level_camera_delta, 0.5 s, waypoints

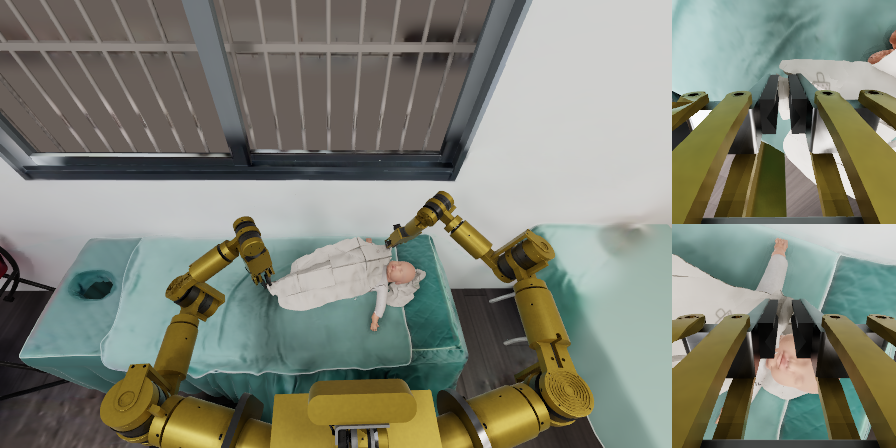R 245 1059 735, -11 93 36, 95 -1 31, 12. L -257 1090 568, 1 100 1, 78 -2 62, 8. Camera 1286, 1 78 62, 100 -1 0

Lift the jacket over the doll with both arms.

R505518518500500500488 L505528515499501500492
